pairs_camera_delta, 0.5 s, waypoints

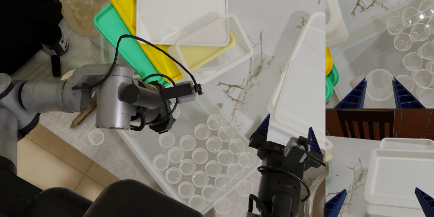R 311 38 917, 30 -82 49, 95 30 -6, 103. L 24 8 963, 45 10 89, 24 94 -23, 41. Camera 1065, 0 -23 -97

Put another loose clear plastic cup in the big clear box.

L: position x=+5 y=+7 z=+56 rotation rx=+0.3 ry=+0.1 rz=+0.1 grip=-3
